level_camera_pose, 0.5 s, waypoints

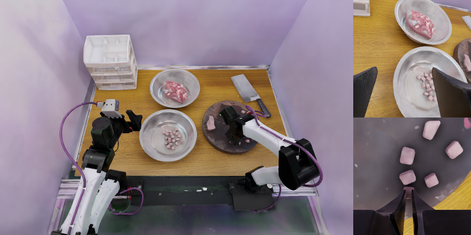R 283 910 389, 30 91 28, 69 -1 -72, 9. L -195 717 417, 24 25 94, 94 -30 -16, 86. Camera 965, 0 87 50, 100 0 0
R571728347530591528569499428009 L451679354524525594594470484086

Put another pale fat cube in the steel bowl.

R556711347519591537590499456000
